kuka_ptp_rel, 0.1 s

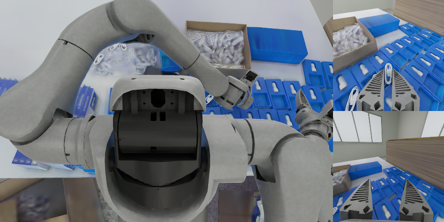R joints -127 5 50 -159 53 -21 -17, 251 -573 158, 75 -54 -38, -58 -81 0, 119. L joints -53 -22 118 -100 -150 -12 49, 328 -354 46, 40 -46 -79, -68 -73 8, 26. Camera -115 -8 810, 44 -1 -90, 0 -100 1

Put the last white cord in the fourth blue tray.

L: PTP_REL {A1 0.58, A2 0.42, A3 -0.28, A4 -0.13, A5 0.87, A6 0.36, A7 0.53}
L: GRIP(18.7)
